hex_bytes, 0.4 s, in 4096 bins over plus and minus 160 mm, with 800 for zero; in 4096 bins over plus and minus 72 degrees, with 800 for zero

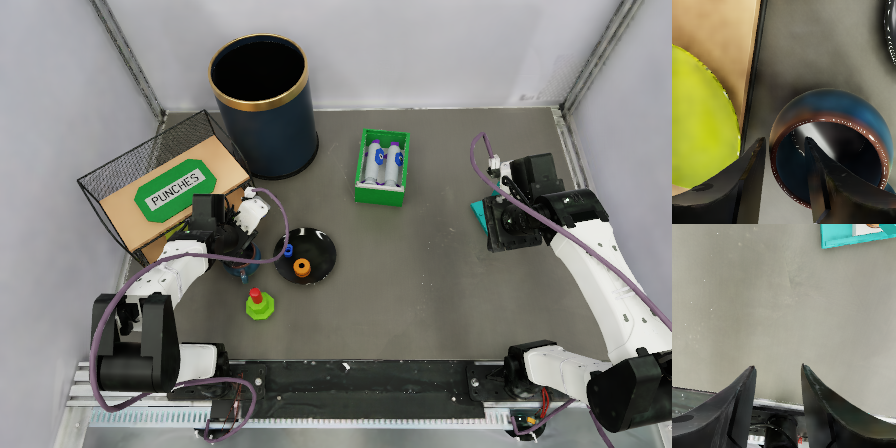R 298 787 392, -7 90 42, 99 0 16, 37. L -268 914 452, 14 83 54, 75 26 -60, 33. Camera 965, -3 87 48, 100 3 0

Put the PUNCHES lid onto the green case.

8008008008008008009319D076B51782B7DD7A89BB
